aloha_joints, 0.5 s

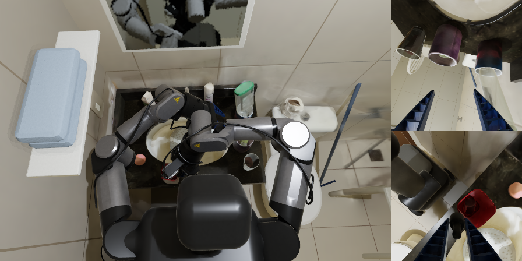R joints -104 -44 77 -107 62 -67 40, 236 68 171, -27 32 -91, 72 69 3, 24. L joints -84 34 -55 -69 -68 -64 125, 441 -121 189, -7 -72 -69, 97 10 -21, 59. Camera 40 -3 1106, 37 0 -93, -4 -100 -2
[-1.459, 0.591, -0.952, -1.196, -1.183, -1.117, 2.188, 0.59, -1.823, -0.768, 1.344, -1.873, 1.085, -1.163, 0.699, 0.23]

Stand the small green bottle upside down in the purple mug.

[-1.431, 0.614, -0.939, -1.238, -1.183, -1.083, 2.188, 0.59, -1.901, -0.607, 1.400, -1.726, 1.134, -1.194, 0.773, 0.00]
